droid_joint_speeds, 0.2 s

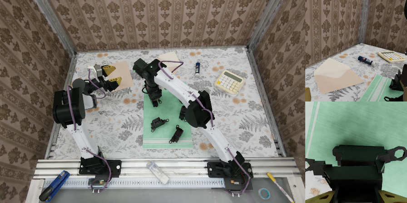R joints 47 143 145 -86 5 112, 355 54 100, 13 3 -99, -90 -41 -13, 31. L joints 13 114 46 89 72 -27, 419 239 190, 49 -87 10, -87 -48 11, 77. Camera -146 -2 943, 47 6 -88, 3 -100 -5

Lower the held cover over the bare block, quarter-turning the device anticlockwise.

[0.00, 0.09, -0.06, 0.03, 0.00, 0.01, 1.00, 0.00, 0.00, 0.00, 0.00, 0.00, 0.00, 0.18]
